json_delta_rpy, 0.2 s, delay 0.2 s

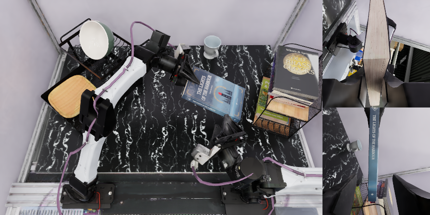R 169 -170 284, 93 37 3, 8 -28 96, 60. L 327 -99 288, -27 -92 -26, 9 -30 95, 18. Camera -172 10 975, 50 1 -86, 1 -100 -1

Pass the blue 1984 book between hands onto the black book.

{"left": {"position": {"x": -0.5, "y": -0.3, "z": -0.4}, "grip": 0.00}}
